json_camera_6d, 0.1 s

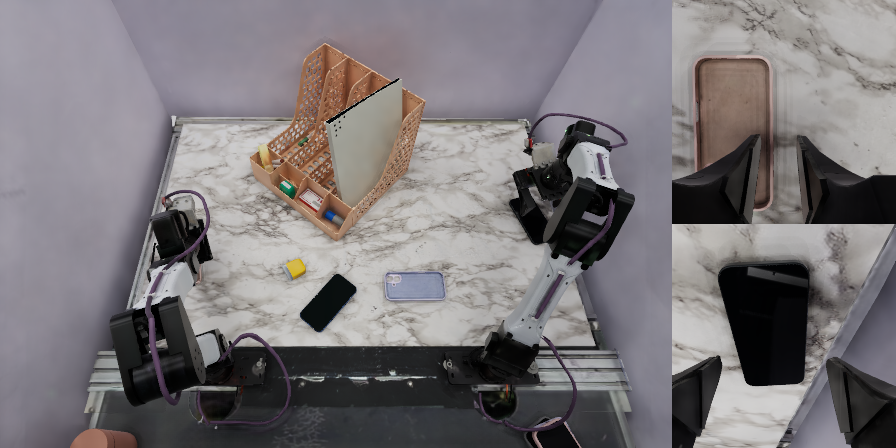R 543 -50 1071, -1 31 95, 96 -25 9, 85. L -349 60 1006, -17 -26 95, 97 -20 12, 29. Camera 958, 1 -50 -87
{"right": {"position": [0.543, -0.050, 1.071], "rotation": [-0.263, -0.918, 0.295, 0.965, -0.247, 0.093], "gripper": 0.085}, "left": {"position": [-0.349, 0.060, 1.006], "rotation": [-0.162, -0.944, -0.288, 0.971, -0.204, 0.123], "gripper": 0.029}}

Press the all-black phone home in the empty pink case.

{"right": {"position": [0.538, -0.039, 1.078], "rotation": [-0.278, -0.910, 0.308, 0.960, -0.249, 0.132], "gripper": 0.085}, "left": {"position": [-0.350, 0.059, 1.005], "rotation": [-0.159, -0.942, -0.296, 0.971, -0.203, 0.126], "gripper": 0.028}}
